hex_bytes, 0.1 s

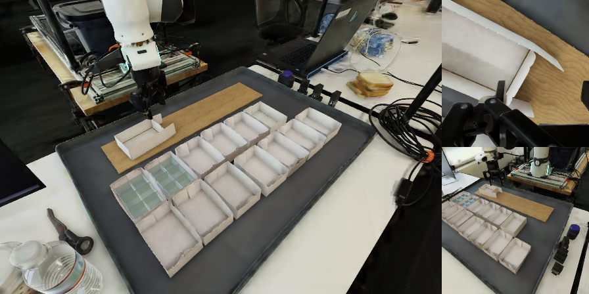R -199 399 543, 1 100 0, 30 -1 95, 77. Camera 469, 0 72 70, 100 -1 0

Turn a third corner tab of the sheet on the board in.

8048028538068077F820F
